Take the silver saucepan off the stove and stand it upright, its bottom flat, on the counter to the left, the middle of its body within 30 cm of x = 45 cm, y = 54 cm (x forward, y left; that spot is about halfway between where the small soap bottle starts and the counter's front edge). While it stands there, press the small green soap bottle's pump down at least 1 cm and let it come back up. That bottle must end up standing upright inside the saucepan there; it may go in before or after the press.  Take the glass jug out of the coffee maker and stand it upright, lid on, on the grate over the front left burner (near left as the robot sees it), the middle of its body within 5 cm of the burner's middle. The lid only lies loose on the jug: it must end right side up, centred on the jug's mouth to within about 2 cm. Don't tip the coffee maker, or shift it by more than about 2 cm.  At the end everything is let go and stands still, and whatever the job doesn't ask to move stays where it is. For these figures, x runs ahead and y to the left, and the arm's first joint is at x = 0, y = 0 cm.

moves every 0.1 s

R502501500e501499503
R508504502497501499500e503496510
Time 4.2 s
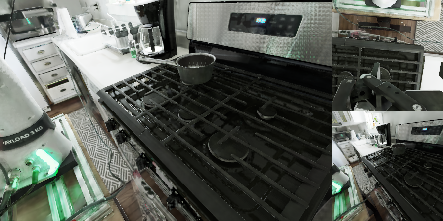C538 R442499387483597483431500572088e375439311

R518508504494501498500e507492521
R531514506490502496500e514488535
R546520508486502494500e522484550
R557526510483502495500e534482561
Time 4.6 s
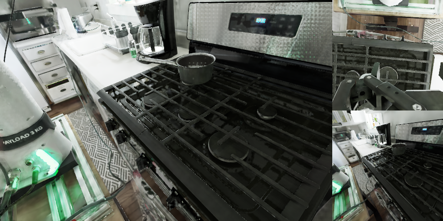C538 R449504387486596476432508573088e378437318

R566532513481501496500e548482569
R573539515481499499500e563485572
R578546517482498501500e578490570
R580554518485496504500e591497562
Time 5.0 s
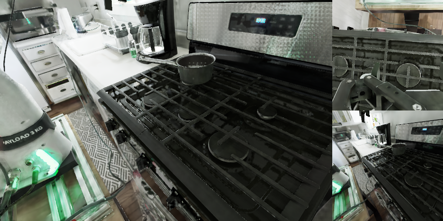C538 R467517389489590459432524569088e391433335

R580561519490495507500e602506551
R578566521495495509500e610515536
R576568522501495510500e614524521
R574567524506496510500e614533505
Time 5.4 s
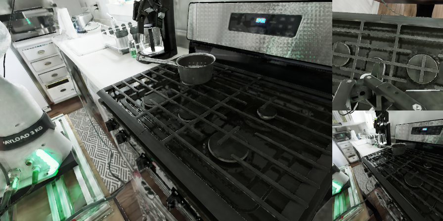C538 R487537392485586452426523564088e418436346

R573562527513497510500e612540485
R573554529520499510500e608547467
R572544530525502509500e599553454
R571531528528505506500e586556444
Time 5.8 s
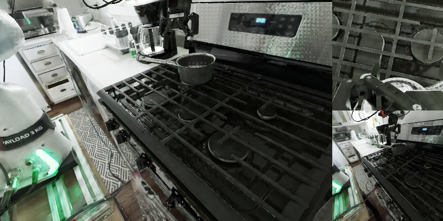C538 R507554397479591465424507564088e445446339

R571518524530507504500e572557438
R571506518530509502500e558557436
R569496512529511500500e545554438
R564490506527511499500e534550443
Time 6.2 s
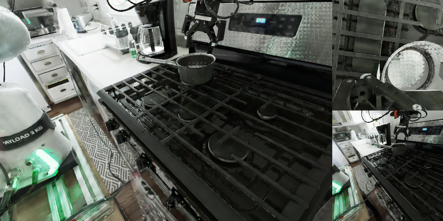C538 R526558400476597493429488569088e461460323

R556487502523511498500e525544451
R545486500519509498500e517536462
R532489502513506498500e512527474
R519492504508504499500e508517486
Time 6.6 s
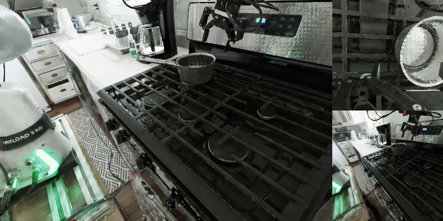C538 R538555398477597512435476572088e466469311

R510495506504502499500
R506496506
R506496504
R506496502
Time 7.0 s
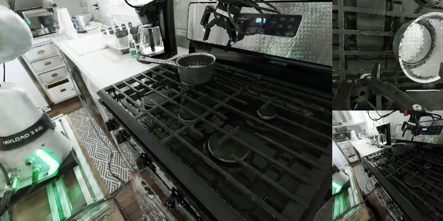C538 R539555399477596515435473571088e466471310

R506496502
R505497501
R504498501
R502499501
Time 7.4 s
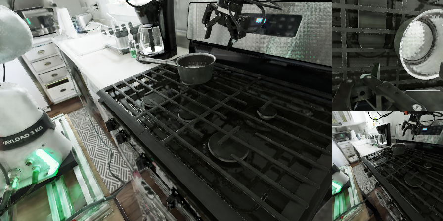C538 R540554399479597515436475572088e467471310

hold
hold
hold
hold
hold
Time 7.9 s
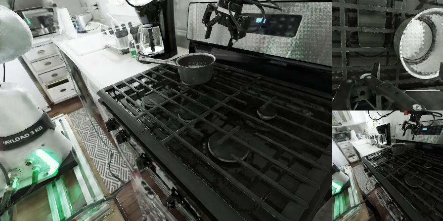C538 R540554400479596515436474572088e467471310

hold
hold
R497510498499500500460
R495520497499500500460
R491535496500500500460
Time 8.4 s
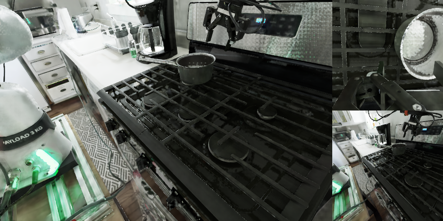C538 R540555400479597515436475572070e467472310

R487547496500500500461
R485551498500500500471
R484549500500500500481
R486541501500500500491
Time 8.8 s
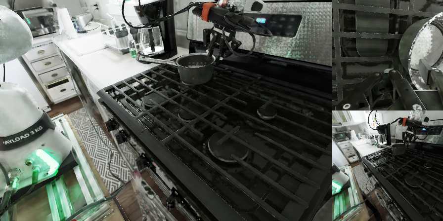C538 R538567400478596515436474572036e469476308

R488534501
R492522500
R494512499
R496506498
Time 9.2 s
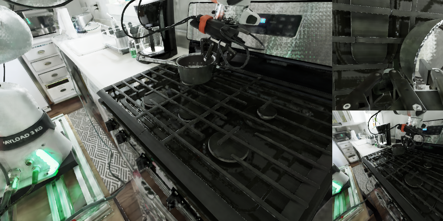C538 R536575401477596515436474572036e470478308

R497503498
R497503497
R497503497
R497503497
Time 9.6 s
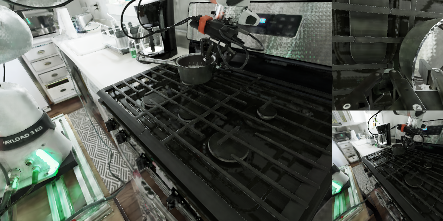C538 R536575401478596516436473572036e470479308

R498502496
R499500495
R500498495
R500497496
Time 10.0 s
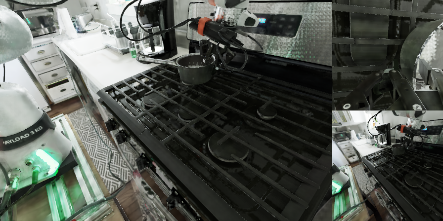C538 R535576401478596515436474572036e470478308

R499498497
R499499499
hold
hold
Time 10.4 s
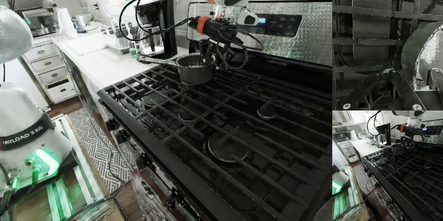C538 R535576400479597514435476572036e469477308

hold
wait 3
R499499502501500500464
R499499502501500500464
R499499501501500500467
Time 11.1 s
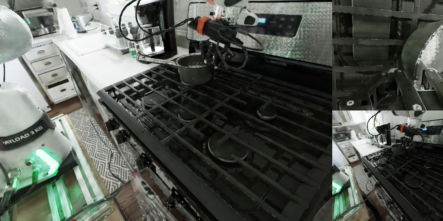C538 R535576400479597514435476572019e469477308

R499499501501500501477
R499499500501500501487
R500498500501500500494
R500490501501500500494
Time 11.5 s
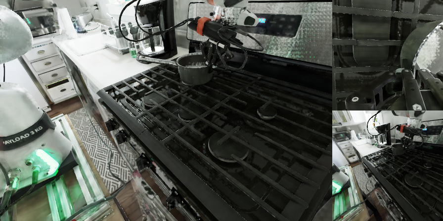C538 R535576400479597514436475572007e469477307

R500483501501500500494
R500475502
R499468502
R497472501
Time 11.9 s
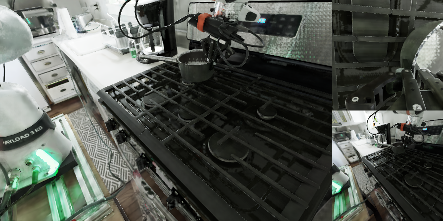C538 R536572400480597516436475572007e468476307

R496478499
R496485498
R496489498
R495490498
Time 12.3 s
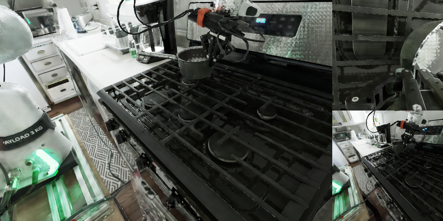C538 R535570400480597516436475572007e468475307

R497491499
R499493499
R501496499
R502498499
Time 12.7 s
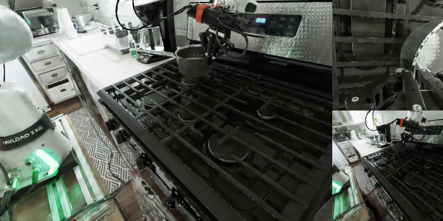C538 R535568400479597515436475572007e467473307

hold
hold
R502501501
R502501501
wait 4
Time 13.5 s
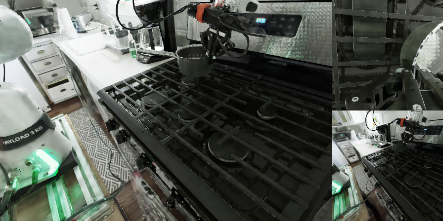C538 R535567400480597515436475572007e467473307

R500501502
R500502502
R490502509500498501494
R481501516
R463501528500495501494
R448501538500494500494
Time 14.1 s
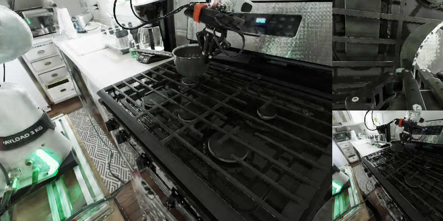C538 R530567404477596514433474569007e467473308

R437500544500493500494
R433500547500494499494
R434501546500495498494
R435501544499495497494
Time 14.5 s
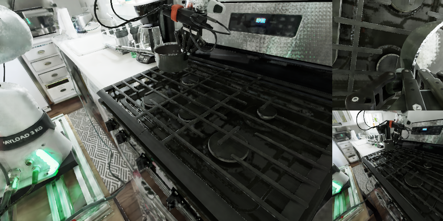C538 R511567418473596513427471562007e468472312

R435501542499495496494
R436501541499494495494
R435502539499494495494
R435502538499493495494
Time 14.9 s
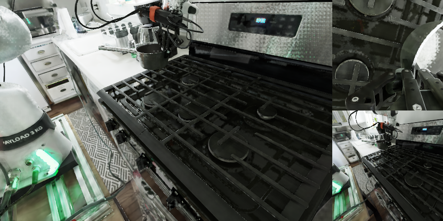C538 R491568431472595510422471555007e468470318

R435503537500492495494
R435504536500492495494
R435504535500491495494
R434505534500490494494
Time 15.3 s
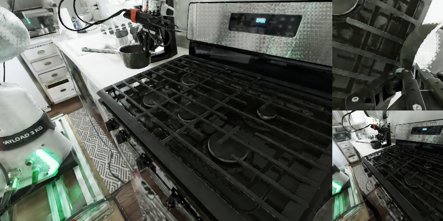C538 R471569442470595506416471546007e469469326

R434505533501489494494
R434506533502489494494
R441513530502490494494
R448521527502492494494
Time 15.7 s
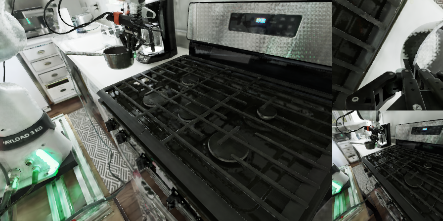C538 R452570451470595502411471536007e469469335

R466531519502495494494
R480539513502498495494
R493538507503500496494
R498533505503501497494
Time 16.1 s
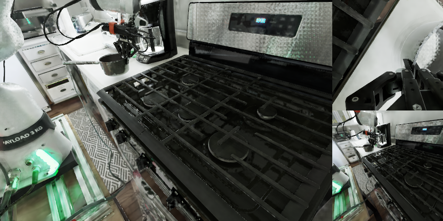C538 R444580454472596499408474530007e469471344

R499522505504502498494
R497513506504502498494
R496506507504502498494
R495503507504502498494
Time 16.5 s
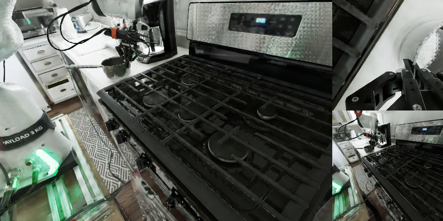C538 R444583454472596499408474530007e470472345

R495503507504502498494
R495503506503502498494
R494503504503501498494
R495502502
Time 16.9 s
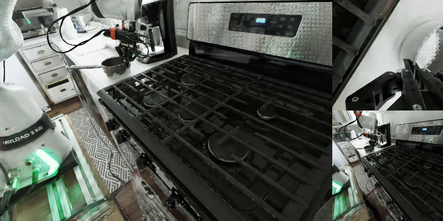C538 R444584456474597502408475531007e470473345

R497501501
hold
hold
hold
hold
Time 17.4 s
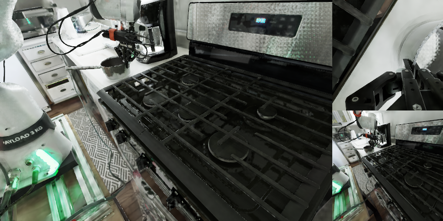C538 R443584456474597503408475531007e470473345

R501499499500500500540
R501499499500500500540
R501499499500500500540
R501500497499500500538
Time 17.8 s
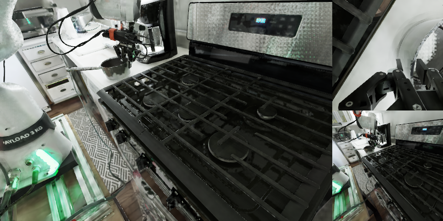C538 R443584456474597503408475530032e470473345

R504489497499500500529
R507478497499500500520
R509465503501501498510
R510456508503502496500
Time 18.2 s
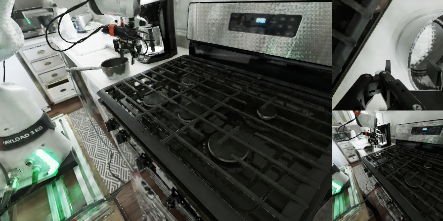C538 R444578458475597507408474530057e470471343

R505466520508504492500
R500478529511505489500
R496491538515506486500
R493500541516506483500
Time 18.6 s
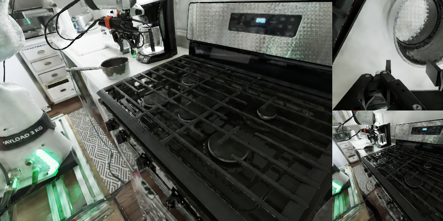C538 R444569469483596523408476532056e467468343

R492503543517507482500
R493503543517507482500
R494500544517507481500
R495496544518507481500
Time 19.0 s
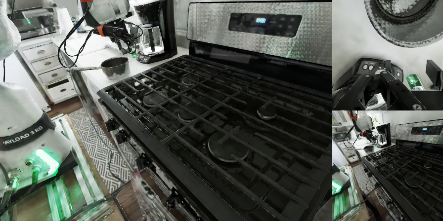C538 R440570481496592539408481534056e463464351

R496491546519508481500
R496486549519508480500
R495482551520508481500
R493479553521508481500
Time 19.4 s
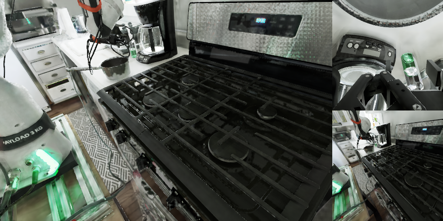C538 R435569495515580558408490537056e452460365

R493478553521508482500
R493480553521508482500
R493483548519507484500
R492488543516506487500
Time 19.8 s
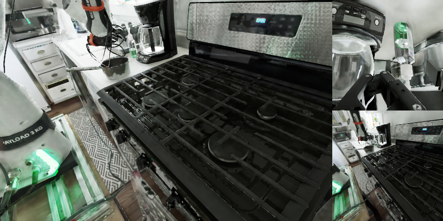C538 R431562509532563571409498542056e447460372

R496495530510504492500
R501500519506502495500
R506503511503501497500
R508504507
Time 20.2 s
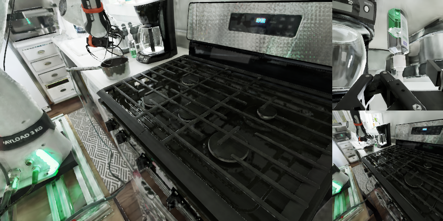C538 R429561513535557575410499543056e445462376

R507504506
R506504506
R504504505
R501503504
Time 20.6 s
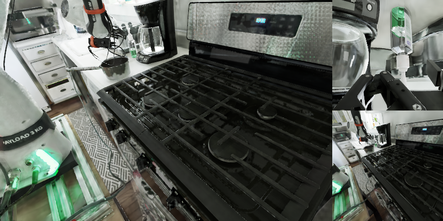C538 R431562514536556575410500544056e446462377

R499502503
hold
hold
hold
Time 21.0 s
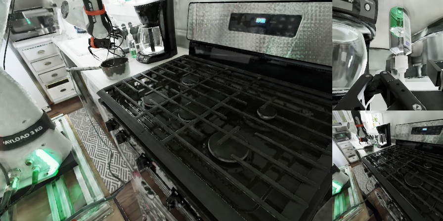C538 R430562515537555575410500544056e446463378

R501499499
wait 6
R505501507
R509504515
R514507528
R516512539
R515516544
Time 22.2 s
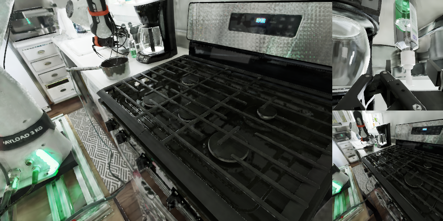C538 R436562521539554575411500546056e447467380

R513520545498498501500
R510520539497497501500
R508519535497497501500
R503514524498497502500
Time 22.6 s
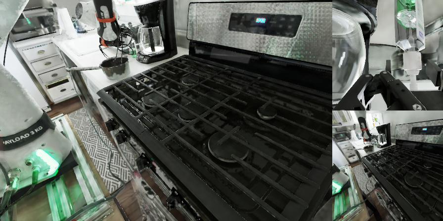C538 R440565530540554574412500547056e448475386

R500510516498497502500
R497507510498497501500
R497505506498497501500
R496504505498497500500
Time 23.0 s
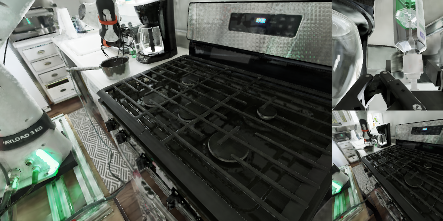C538 R441566533539554574411500546056e449478387

R496504504498497500500
R497504503498498500500
R498504502
R499503500
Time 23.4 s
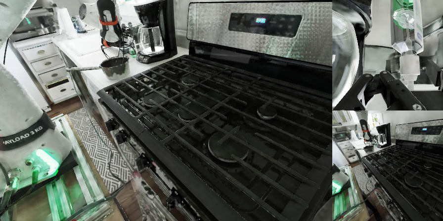C538 R440567534537555575410501544056e449479388

hold
hold
hold
hold
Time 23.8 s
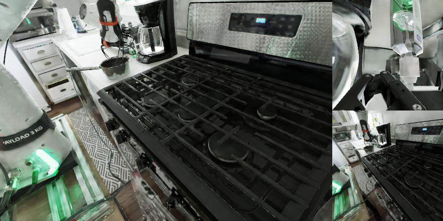C538 R440568534537556574410500544056e449480388

hold
hold
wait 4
R500498499500500500460
R500498499500500500460
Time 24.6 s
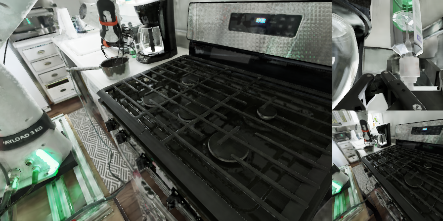C538 R440568534537556574410500545048e449480388

R500498500500500500460
R500498500500500500460
R500498500500500500467
R501498500500500500472
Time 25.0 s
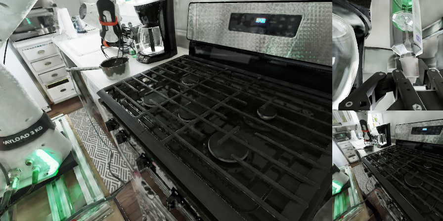C538 R440568534537556574411500545028e449479388

R499486496500500500473
R497474493500500500473
R496461490
R494454486
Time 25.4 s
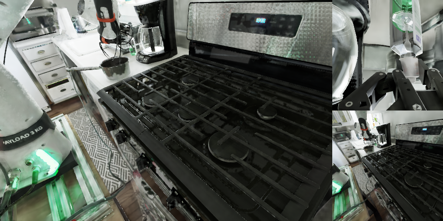C538 R439562534537556574411499545028e448477387

R496464485
R498479485
R500492487
R501499489
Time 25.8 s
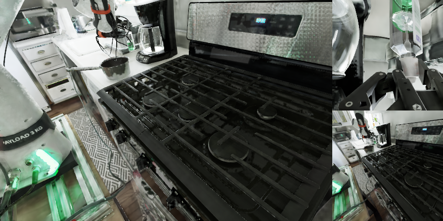C538 R438555532537556574411500545028e447471384

R501500491
R501499493
R501498494
R500497496
